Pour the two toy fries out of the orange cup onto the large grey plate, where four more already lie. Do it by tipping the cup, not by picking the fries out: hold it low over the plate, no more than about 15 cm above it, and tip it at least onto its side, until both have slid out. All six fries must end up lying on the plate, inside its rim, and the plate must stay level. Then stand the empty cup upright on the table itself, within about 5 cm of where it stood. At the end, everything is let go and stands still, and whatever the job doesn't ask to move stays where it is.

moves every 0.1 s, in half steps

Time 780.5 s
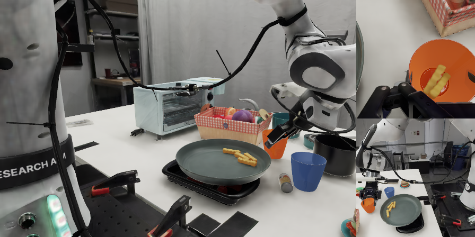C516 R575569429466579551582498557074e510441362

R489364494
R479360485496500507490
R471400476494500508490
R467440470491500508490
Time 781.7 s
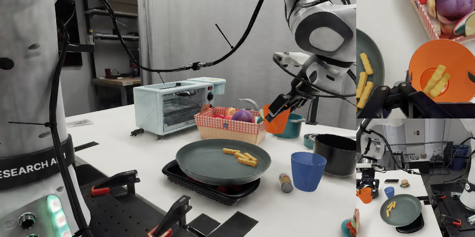C516 R573549427465579550582500557074e504429359

hold
R502506501
R503504500
R504504501
R504504501
R504504501
R504504501
R503504503
R503504503
R504504501
R504504501
R506502502
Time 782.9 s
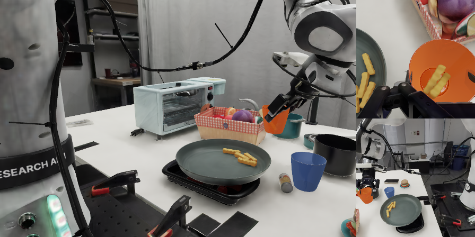C516 R572549427464579550582501557074e503429359

R506502502
R506500502
R505500504
R503500503
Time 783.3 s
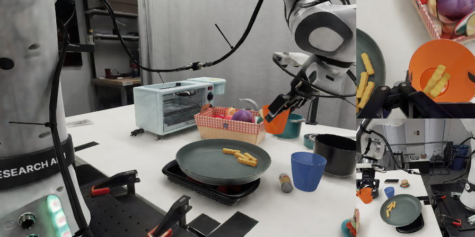C516 R572549427464579550582501557074e504429359

hold
hold
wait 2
R497500495494500495490
R494500492486500489490
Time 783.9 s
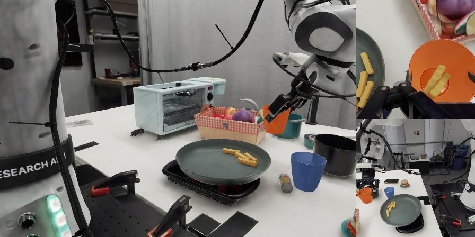C516 R573550427465580549582501557074e503429359

R483498480473500480490
R469494469462502474490
R450486456456504469490
R438478446456506469490
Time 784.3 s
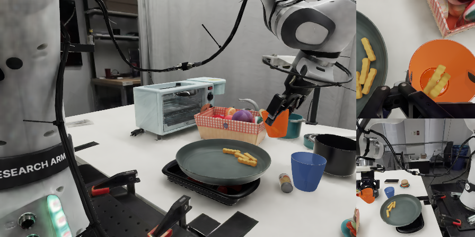C516 R572552424475591533581501559074e497425363

R430476434457506467490
R425476425457506467490
R421478419459506468490
R417478418459504468490
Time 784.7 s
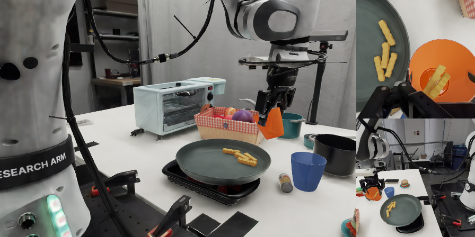C516 R564551415491599510581502558074e485417364

R419480420462504468490
R417482421462504468490
R419486425463504469490
R419486428464504468490
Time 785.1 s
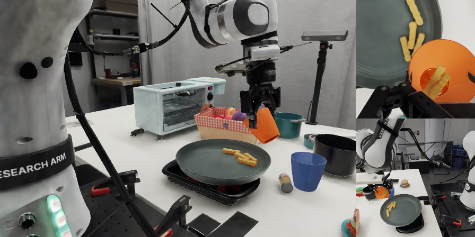C516 R556549404507599485581503558074e474411364

R423488433466504469490
R425490437466502469490
R428490443467502470490
R431490443466502472490
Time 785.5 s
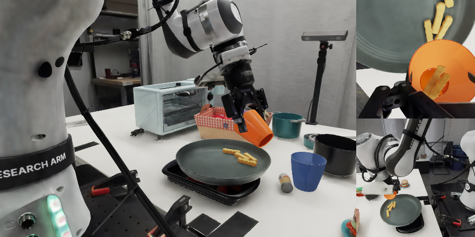C516 R548549396525590464581501558074e465408365

R435488444463504472490
R441484446464504475490
R457486461474502481490
R464488465474502481490
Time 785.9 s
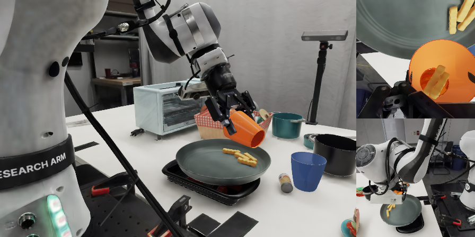C516 R541547390536578449582500557074e460408367

R470488464473502480490
R474492468476502482490
R476492472474502481490
R479492475473502483490
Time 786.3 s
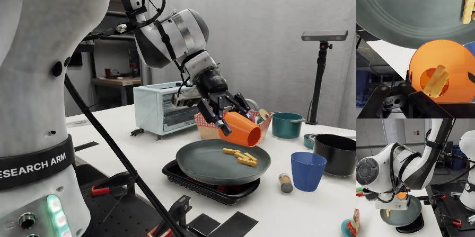C516 R537546386542567439582500557074e456410371

R485490477471500481490
R487488484465500476490
R489486485460500472490
R491488492457498470490
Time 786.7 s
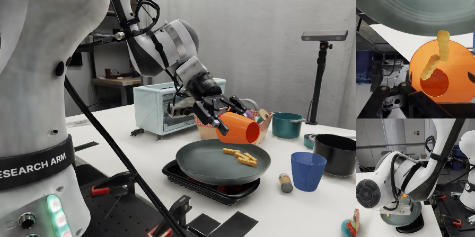C516 R535544383548551429583501556074e451415378

R494490498454498467490
R497494500457498470490e442592589
R500498500459498471490e441598584
R497502500471500481490
